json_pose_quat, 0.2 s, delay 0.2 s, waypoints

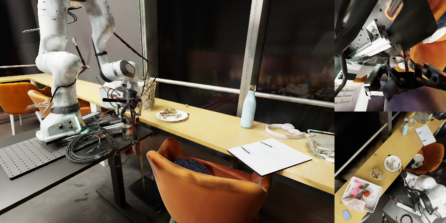R 210 -220 92, -44 -38 -81, 68 -74 -3, 69. Camera -306 -961 466, 70 62 -34, 66 -75 -1
{"arm": {"position": [0.210, -0.220, 0.092], "rotation": [0.099, 0.886, 0.350, -0.288], "gripper": 0.069}}

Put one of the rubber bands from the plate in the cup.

{"arm": {"position": [0.266, -0.223, 0.122], "rotation": [-0.006, 0.717, 0.633, -0.291], "gripper": 0.062}}
